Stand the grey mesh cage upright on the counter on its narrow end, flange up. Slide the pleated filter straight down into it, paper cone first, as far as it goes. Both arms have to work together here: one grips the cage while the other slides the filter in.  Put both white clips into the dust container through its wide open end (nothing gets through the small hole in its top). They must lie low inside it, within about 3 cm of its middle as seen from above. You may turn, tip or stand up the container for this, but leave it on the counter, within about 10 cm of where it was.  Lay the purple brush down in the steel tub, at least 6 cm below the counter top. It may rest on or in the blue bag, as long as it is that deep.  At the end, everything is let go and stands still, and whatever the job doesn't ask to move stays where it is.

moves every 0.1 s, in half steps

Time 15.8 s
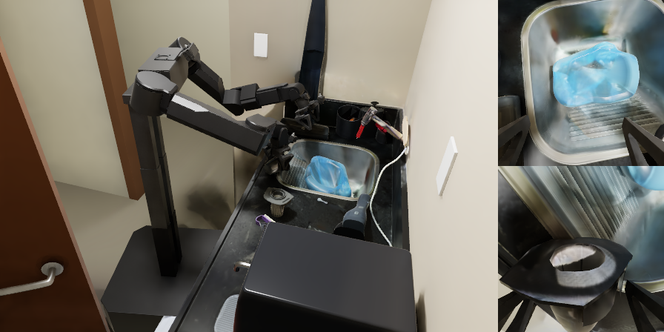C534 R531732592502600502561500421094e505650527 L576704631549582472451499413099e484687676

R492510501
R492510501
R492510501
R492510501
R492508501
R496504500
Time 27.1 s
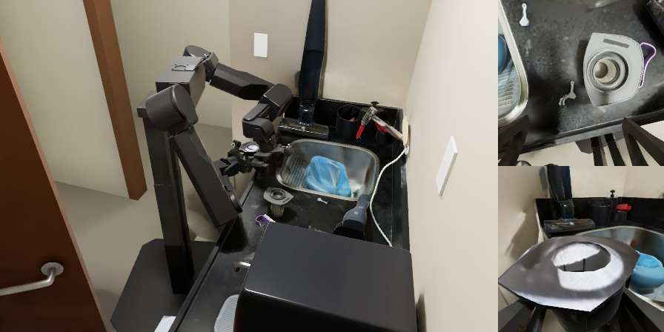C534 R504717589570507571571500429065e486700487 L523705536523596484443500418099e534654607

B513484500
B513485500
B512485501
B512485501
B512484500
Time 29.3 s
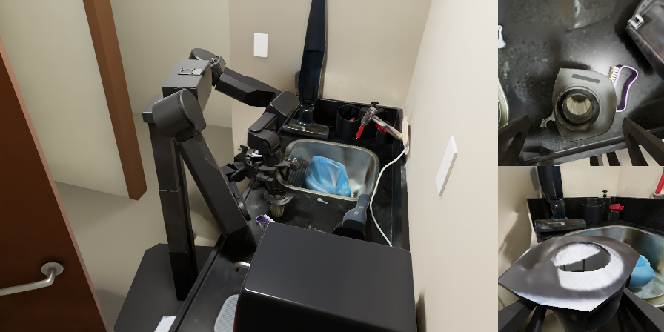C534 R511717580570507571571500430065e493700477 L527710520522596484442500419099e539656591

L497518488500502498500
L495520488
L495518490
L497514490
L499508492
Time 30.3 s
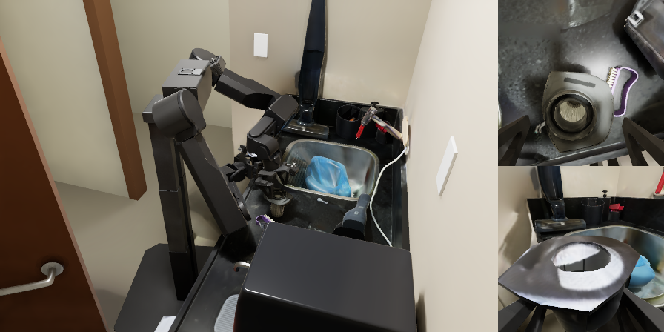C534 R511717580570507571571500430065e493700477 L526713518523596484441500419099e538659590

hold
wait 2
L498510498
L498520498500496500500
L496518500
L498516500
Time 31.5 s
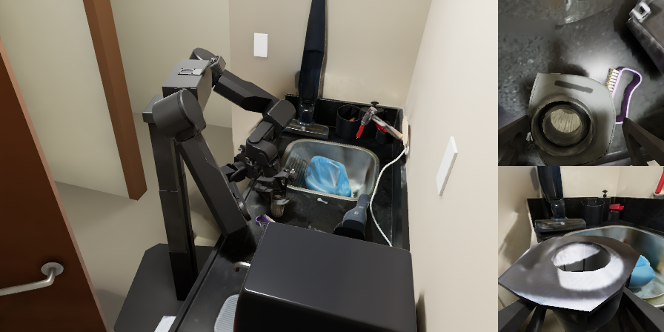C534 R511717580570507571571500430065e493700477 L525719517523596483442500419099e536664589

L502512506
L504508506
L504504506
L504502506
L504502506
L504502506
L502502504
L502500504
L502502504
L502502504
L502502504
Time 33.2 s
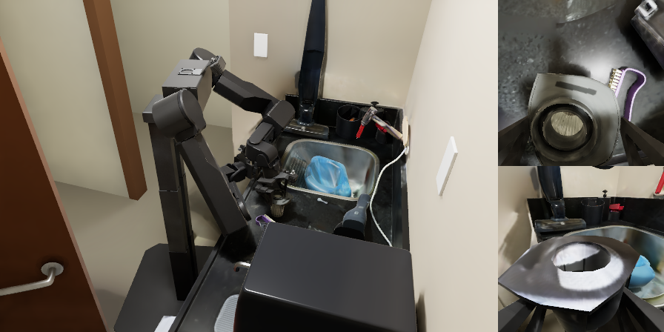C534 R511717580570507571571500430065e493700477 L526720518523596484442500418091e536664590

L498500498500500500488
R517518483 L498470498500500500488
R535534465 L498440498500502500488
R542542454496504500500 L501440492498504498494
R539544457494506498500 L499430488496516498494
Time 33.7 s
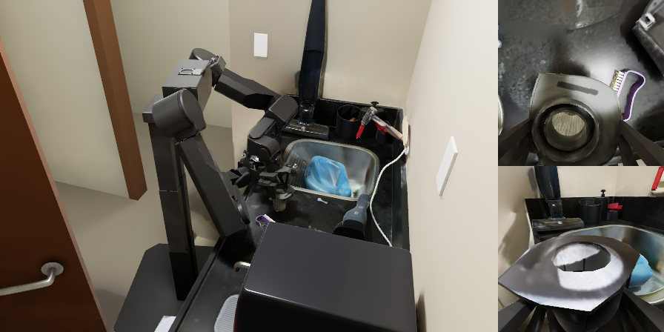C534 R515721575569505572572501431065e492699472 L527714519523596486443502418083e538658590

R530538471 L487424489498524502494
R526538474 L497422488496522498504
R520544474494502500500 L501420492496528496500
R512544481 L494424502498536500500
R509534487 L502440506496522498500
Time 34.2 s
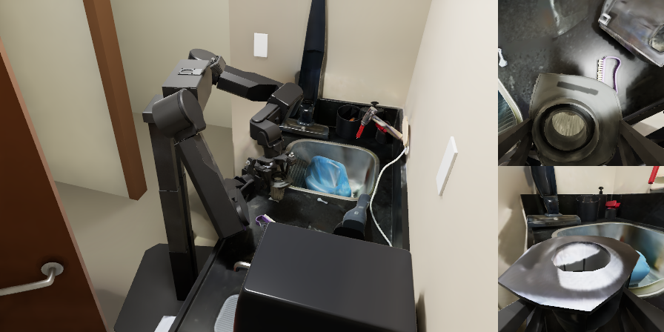C534 R519727572569504572572501431065e492698469 L526699518518596481425501434083e542645594

R505522488e486506495 L504450520496520498500e513438537
R499514492e486506495 L489456533498534500500e512434553
R497514490 L502450554497538492500
R497516490 L496468569498538496500
R497514490 L486484575498536500500
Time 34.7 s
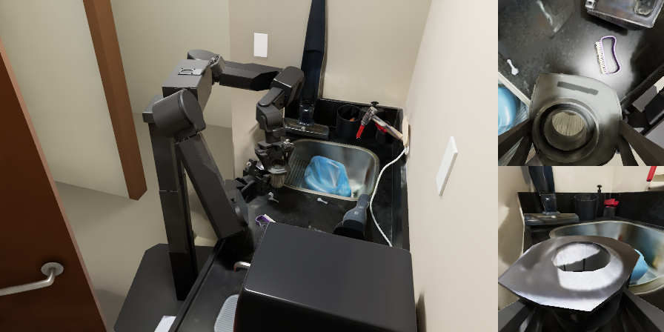C534 R520728572569504572572501430065e491698469 L524692528512596476409501458083e544635608

R497512492 L486488575498532500500
R498510494 L490488553500522500500e491464565
R498510494 L490490553500522500500e487462563
R498510494 L487490561500534496500
R498508496 L493494561502522498500
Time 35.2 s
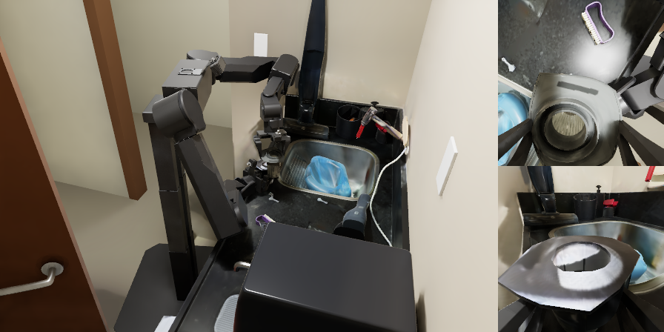C534 R520728572570504572572501430065e490698469 L522692545504596474401499484083e540629630

R500508496 L497492556500520498500
R500506498 L489490557498532498500
R500504500 L499492556500520498500
R500504498 L500492550500516498500
R500504500 L491492541500524496500
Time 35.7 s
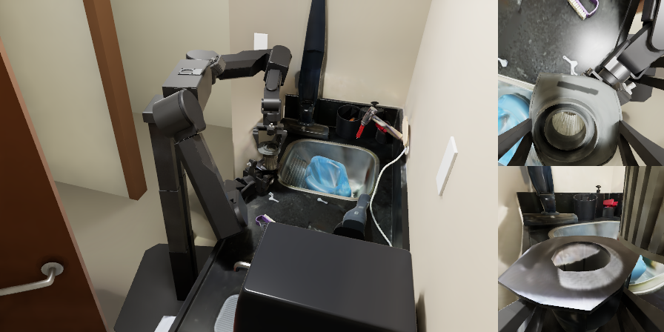C534 R520728571570504571572500430065e490698469 L519692559497596473400499507083e533625646

R500504500 L500492544500518496500
R500504500 L499490534500514498500e475494540
R500504500 L500492526500510498500e480498530
R500504500 L501494518498508498500
L501494516498508498500
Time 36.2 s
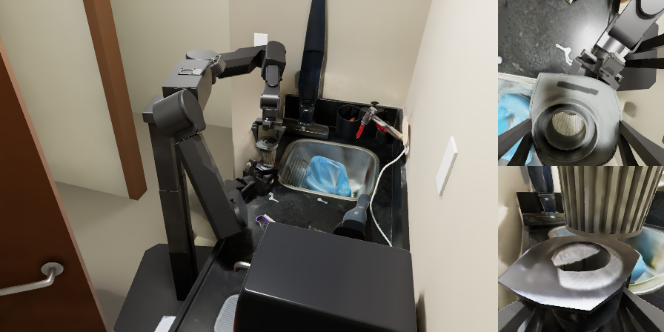C534 R520728571570504571572500430065e490698469 L518692567494596474402499519083e528623654

R500504500 L501494514498506498500
L503496512498506498500
L501496512500506498500
L505496514500504498500
L505494512
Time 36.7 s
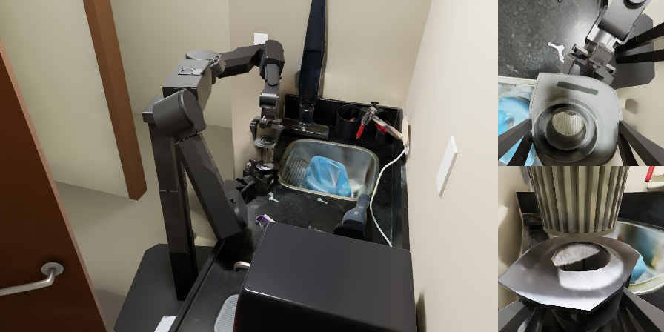C534 R520728571570504571572500430065e490698469 L516692570492596474403499525083e526622657

L510494505
L510494499
L510494497
L508494499
L508494497
L506494498
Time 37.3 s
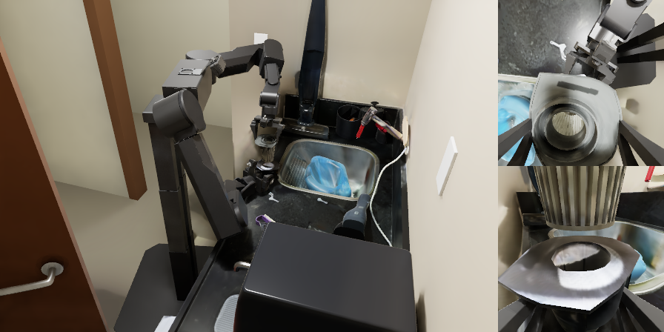C534 R520728571570504571572500430065e490698469 L517691571493596474403500525083e525622658

L504498498
hold
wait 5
L502516500
L502534502
L496544504
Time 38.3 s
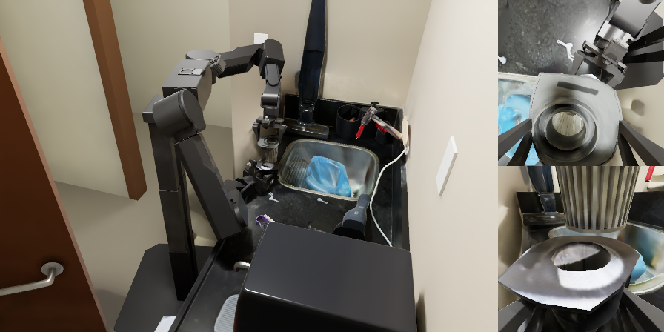C534 R520728571570504571572500430065e490698469 L520693570496596473403503524083e525622658

L488548503502502506500
L490552501
L490556499
L486566499502500506500
L484584505505498508500
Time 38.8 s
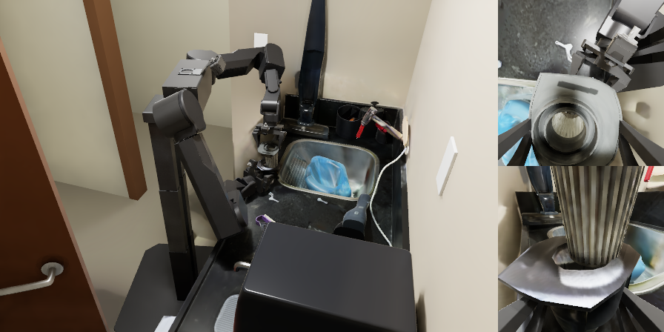C534 R521728571570504571571500430065e491698469 L520700569497595470404506527083e526628657

R496502502 L485582507507498509500e503562490
R496502502 L487598511509496509500e505570488
R494502504 L487610515511494511500
R490502507 L495580520511492509500 B500499494
R490502507 L501550516508494505504
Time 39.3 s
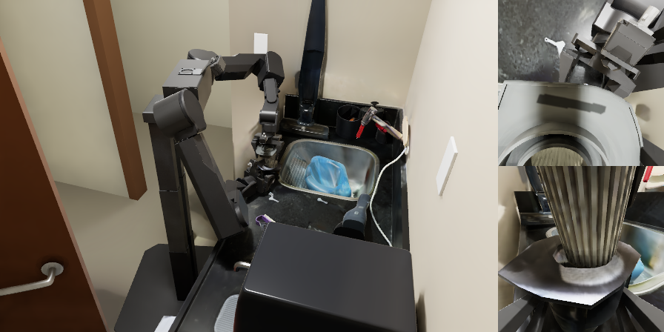C534 R521728571571504571571500429065e491698469 L518710569496595470404504527080e526635656

R490502507 L497552516508496505500
R490502507 L497558516508494505500
R490502507 L497564516509494507500
R489502509 L495564518511494507500
R488502507 L495570518511492507500
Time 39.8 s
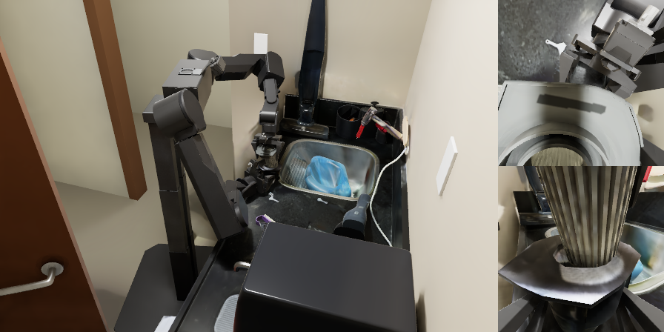C534 R522728571571504571571499429065e491698469 L518711569496595469404505528079e526636656

R488502507 L495576518511492509500
R489502509 L495582518511494509500
R489502509 L495584518511494509500
R489502509 L496586520511492509500
R489502509 L496586520511492509500
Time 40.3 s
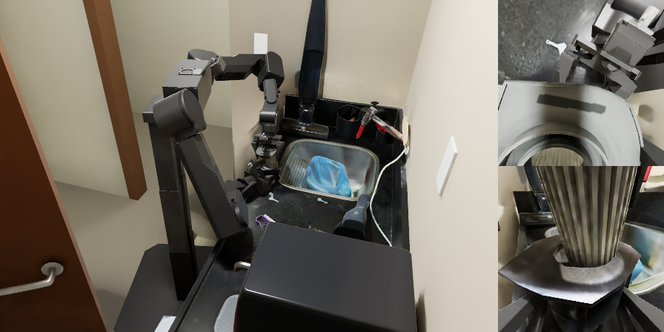C534 R522728571571504570571499429065e491698469 L518711569496595469404506528079e526636656

R489502509 L495584520513492509500
R487502509 L495584518513492509500
R487502509 L495584520513492509500
R487502509 L495584520513492509500
R487502509 L493584521513494509500 B500499495
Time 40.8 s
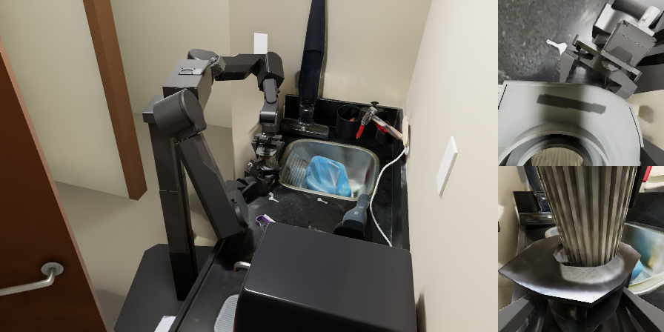C534 R522728571571504570571499429065e491698469 L518711569497595468404506528079e526636656

R487502511 L493584521511494509500 B500499494
R487502511 L495584520513492509500 B500499494
R487502511 L496584522513492509500 B500499495
R487502511 L493584521513492509500
R487502511 L493584521513492509500
R487502511 L493584521513492511500
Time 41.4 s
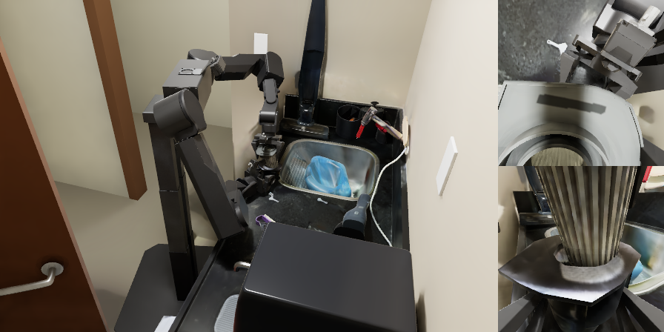C534 R522728571571504570571499429065e491698469 L519711569497595468404506527079e526636656

R487502511 L493584521513494511500
R487502511 L494584523513494509500
R487502511 L500500500500500500500 B500500500
R487502511
R487502511
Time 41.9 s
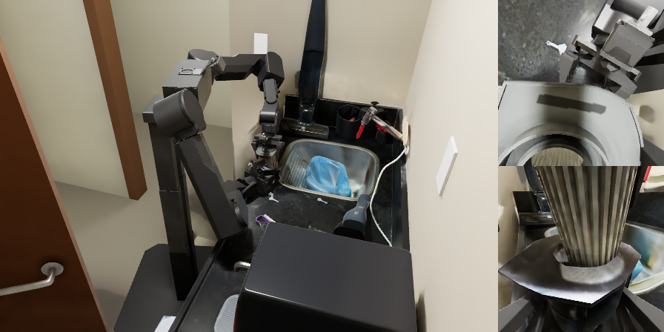C534 R522728571571504570570499429065e491698468 L518711568497595468404506528079e526636656

R487502509 L496506502
R487502511 L496506502
R487502509 L496490502
R487502511 L496474502
R487502511 L498452498
R487502509 L500440496
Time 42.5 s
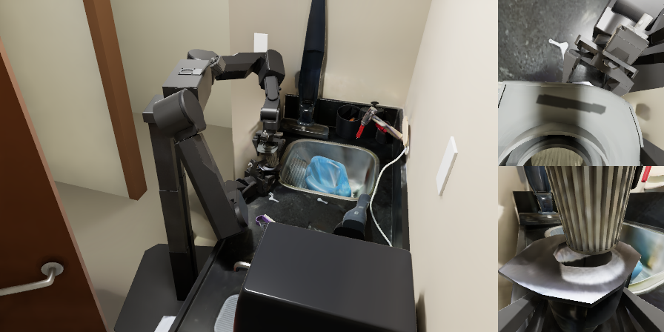C534 R522728571571504570570499429065e491698468 L519706569496595470404504527079e527633655

R487502509 L516454475496502500500
R487502511 L533476455494502506500
R487502511 L529492462
R487502511 L545498459498498502500
R487502509 L547500452496500506500
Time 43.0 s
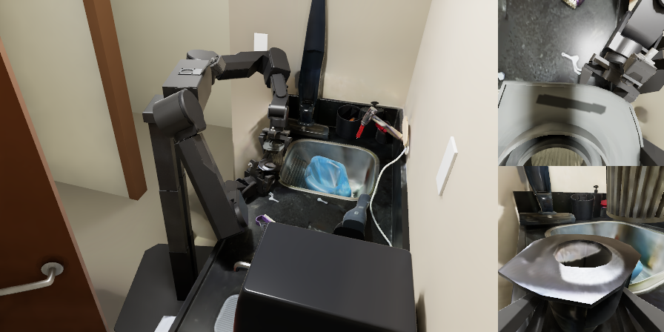C534 R522728571571504571571499429065e491698468 L526701561491594468404501528079e531629650

R489502509 L546500450e523516458
R489502509 L549498452498498504500e521516460
R487502509 L544502449497498508500
R489502509 L537512453496498506500
R489500509 L537512453497498508500
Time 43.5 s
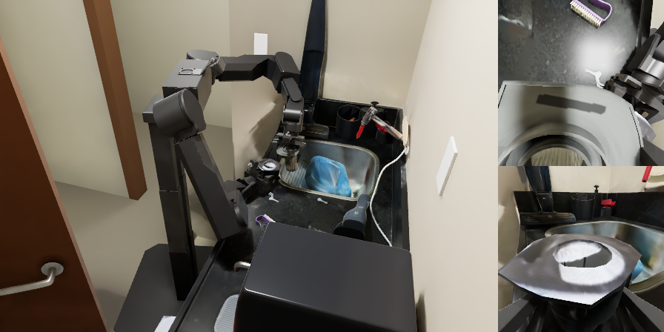C534 R522729571571504571571499429065e491698468 L538700550489593465404499528079e536631639

R491500509 L540514451497498510500
R491500509 L539514453497498508500
R491500509 L526536466499498508500
R491500509 L518564477498498506500
R491500509 L507562481e502552476
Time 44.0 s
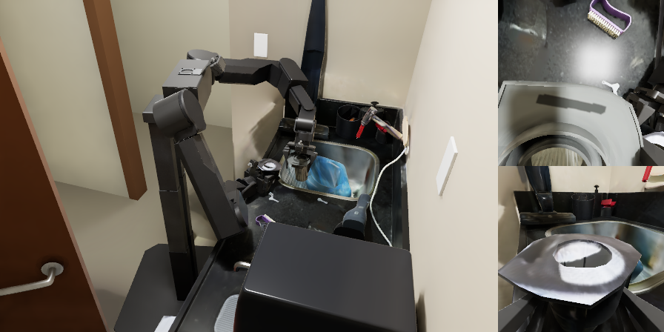C534 R521729571571504571571499429065e491698468 L546707541485592463404496528079e540634630

R491500509 L495560490500498506500
R491500509 L494558494
R491500509 L492556495
R491500509 L488544495
R491500509 L488536495
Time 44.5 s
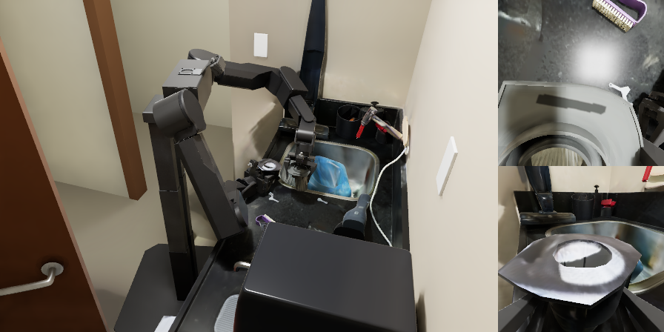C534 R521729571571504571571499429065e491698468 L547717541486592462404496527079e539642627

R491500509 L488536497
R491500509 L486536497
R491500509 L484532497
R491500509 L486528497
R491500509 L486526497
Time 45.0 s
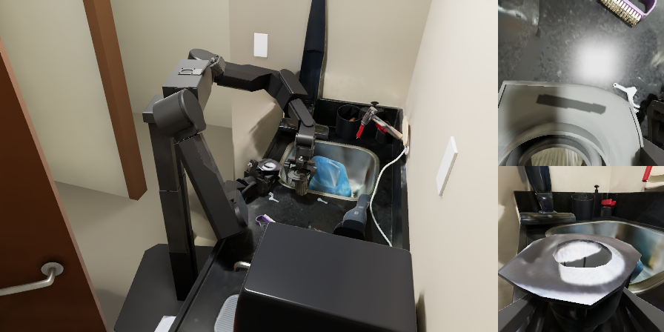C534 R521729571571504571571499429065e491698468 L547722541486592462404496526079e539645626

R491500509 L486528495
R491500509 L486528495
R491500509 L486522497
R491500509 L486516497
R491500509 L486512495
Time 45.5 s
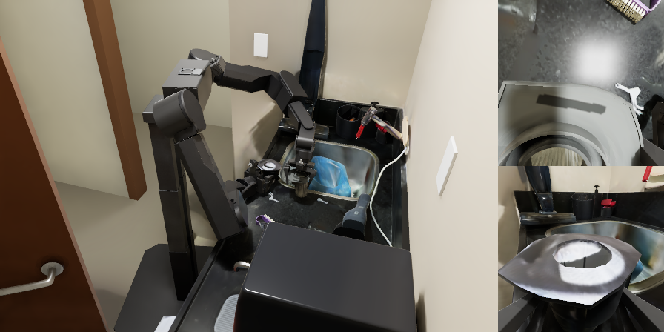C534 R521729571571504571571499429065e491698468 L547724541486592463404496526079e539646626

R491500509 L486512495
R491500509 L486512497
R491500509 L486512495
R491500509 L488510497
R491500509 L494504498
R491500509
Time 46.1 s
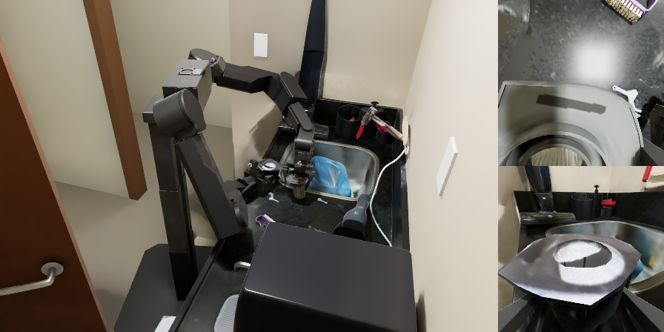C534 R521729571571504571571499429065e491698468 L546726540484591463404495527079e539648625

R491500509
R491500509
R491500509
R491500509
R491500509
R491500509 L498514500
R491500509 L498526500
R491500509 L498528500
R491500509 L502522500
R491500509 L506508500
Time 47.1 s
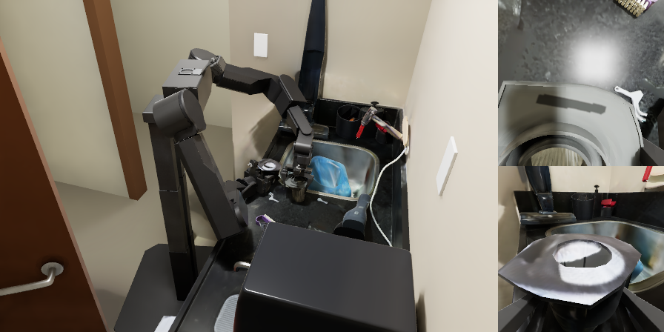C534 R521729571571504571571499429065e491698468 L545730540484591463404494528079e539650624

R491500509 L504504500
R491500509 L504502500500500500521
R491500509 L502502500500500500521
R491500509 L504502500500500500515
R491500509
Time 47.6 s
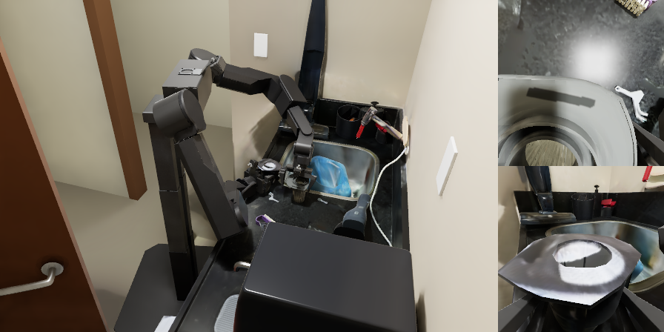C534 R521729571571504571571499429065e491698468 L545731540484591463404494528099e539650624

R491500509
R491500509
R491500509
R491500509
R491500509
R491500509
R491500509
R491500509 L502490502508498495500
R491500509 L504480504515496493500
R491500509 L496466500514498493500
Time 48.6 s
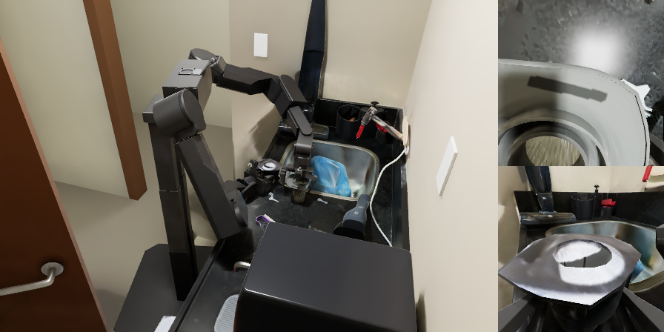C534 R521729571571504571571499429065e491698468 L547731543487595471403495524099e539649623

R491500509 L498456494513502491500
R491500509 L498456494514502493500
R491500509 L498460494513502491500
R491500509 L496462496513502491500
R491500509 L496462498514502493500
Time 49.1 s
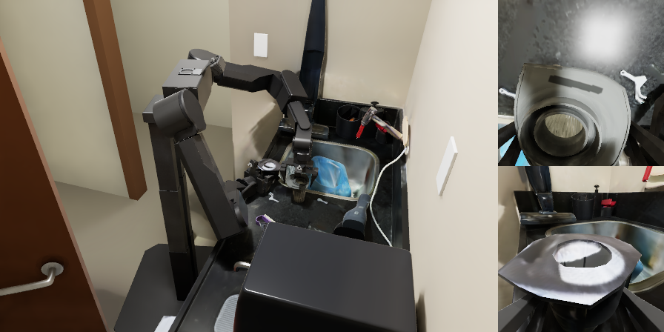C534 R521729571571504571571499429065e491698468 L548725543495599484402498522099e541644621

R491500509 L496472494508502495500
R491500509 L495482492
R491500509 L494490498e498502504
R491500509 L494490498e498502506
R491500509 L496492496
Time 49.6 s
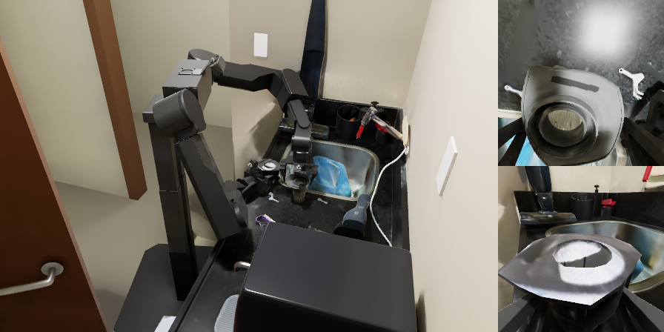C534 R521729571571504571571499429065e491698468 L547722543497599488403500522099e541642620

R491500509 L498492500
R491500509
R491500509
R491500509
R491500509
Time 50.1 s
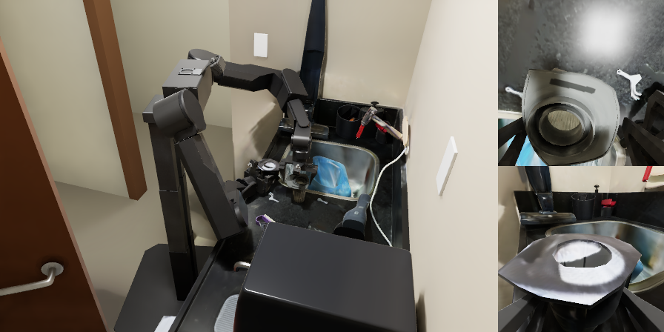C534 R521729571571504571571499429065e491698468 L547721543497599487403500523099e541642620

R491500509
R491500509
R491500509
R491500509 L504502502
R491500509 L508502499
R491500509 L508502499500500500494
R491500509 L506502498500500500494
R491500509 L506502500500498500488
R491500509 L506502498500498500488
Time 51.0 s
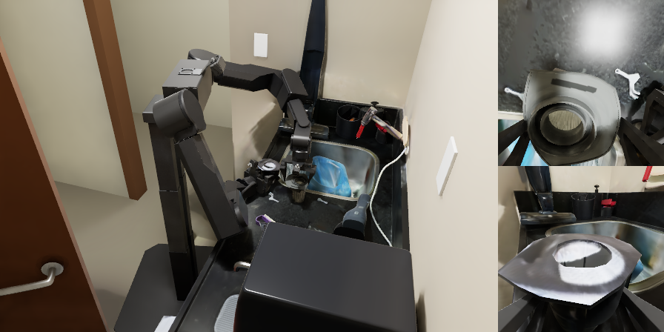C534 R521729571571504571571499429065e491698468 L547721543496599487403499524087e541642620

R491500509 L506502498500498500488
R491500509 L506502500500498500488
R491500509 L506502500500498500494
R491500509 L504502500500498500494
R491500509 L502502500500500500494
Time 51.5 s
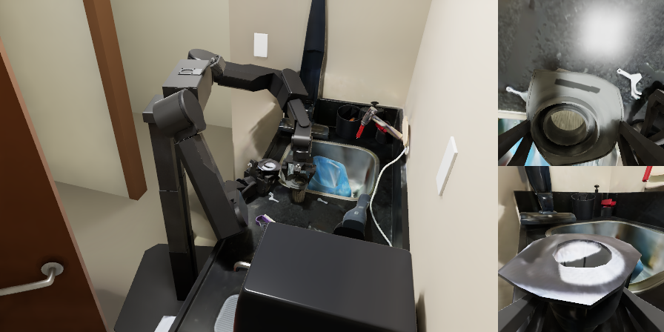C534 R521729571571504571571499429065e491698468 L547721543496599487403500523083e541641620

R491500509 L502502500500500500504
R491500509 L502470500
R491500509 L500440502
R491500509 L498404502
R491500509 L491386509498504498500
R491500509 L475388518498506500500
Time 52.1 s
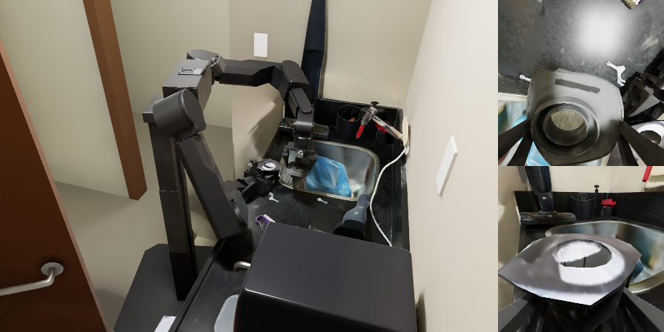C534 R521729571571504571571499429065e491698468 L547704544494599489402497521083e541633624

R491500509 L468394525500506498500
R491500509 L455424538500506498500
R491500509 L447452544498508498500
R491500509 L447476540500508502500e485458537
R491500509 L447486540500506502500e484456533
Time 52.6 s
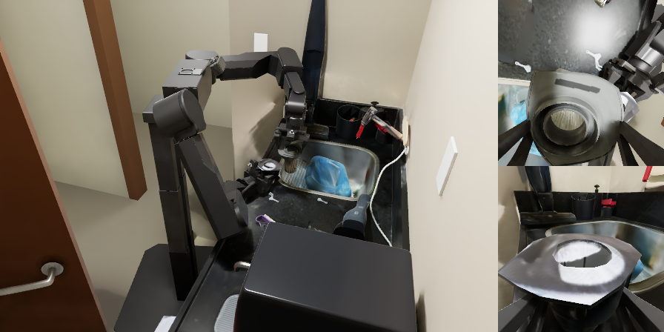C534 R521729571571504571571499429065e491698468 L538690553493599488403496522083e538623635

R491500509 L448490550504506498500
R491500509 L446500550
R491500509 L443502546500506502500
R491500509 L445502542500506502500
R491500509 L447502544502506502500e480480534
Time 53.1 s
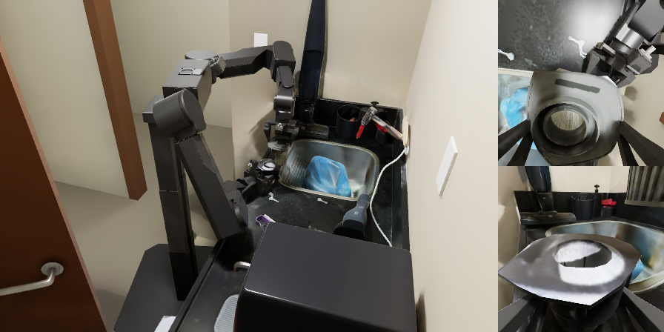C534 R521729571571504571571499429065e491698468 L528690563492599489403495523083e534619643

R491500509 L462502529e489476517
R491500509 L470500524502506498500
R491500509 L474502522
R491500509 L472504522
R491500509 L473506518
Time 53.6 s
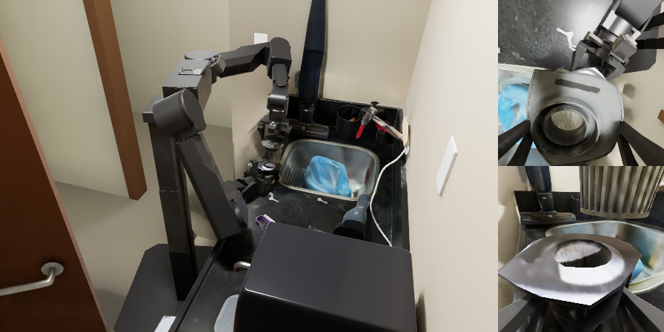C534 R521729571571504571571499429065e491698468 L524691568493599490403496524083e532617647

R491500509 L479506514
R491500509 L485508509e498490500
R491500509 L486514507e502494496
R491500509 L488514507
R491500509 L488510503
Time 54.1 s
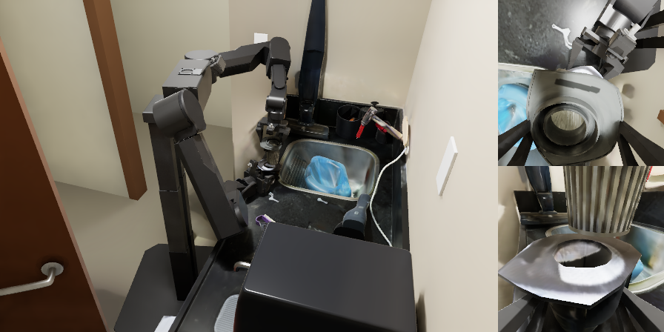C534 R521729571571504571571499429065e491698468 L522694570493599490403495523083e532617647

R491500509 L488510503
R491500509 L486506501
R491500509 L488504501
R491500509 L488502501
R491500509 L488502501
R491500509 L488504501
R491500509 L488502501
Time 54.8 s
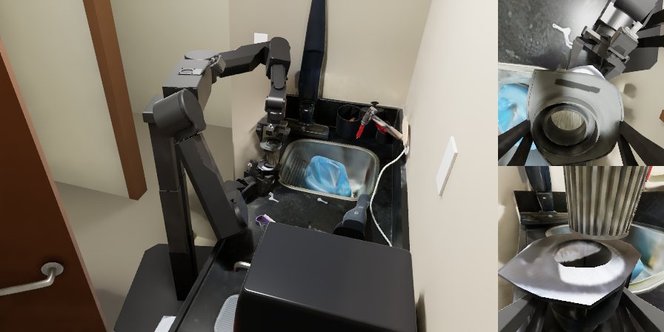C534 R521729571571504571571499429065e491698468 L522694570493599490403496524083e532617647

R491500509 L490502501
R491500509 L494502500
R491500509
R491500509
R491500509
R491500509
R491500509
R491500509 L494502502
R491500509 L488504505
